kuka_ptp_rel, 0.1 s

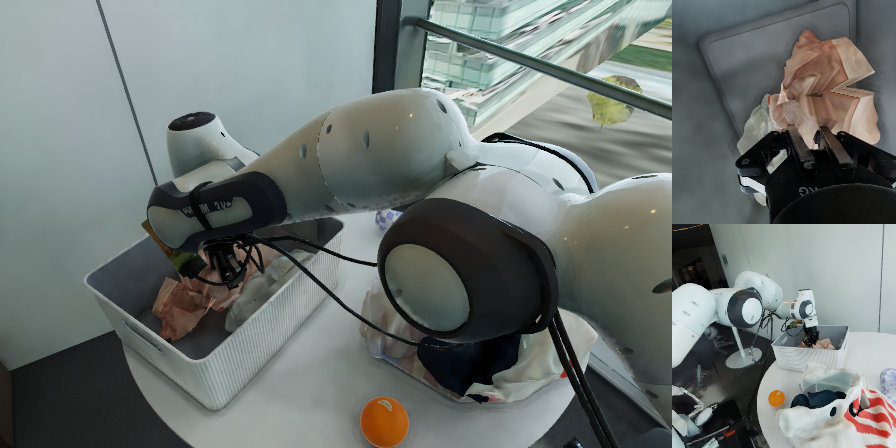R joints 22 58 6 -64 -7 122 98, 697 333 69, 0 0 -100, 94 34 0, 31. Camera 77 340 706, 72 -27 -64, -35 -94 0

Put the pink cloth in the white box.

GRIP(0.0)
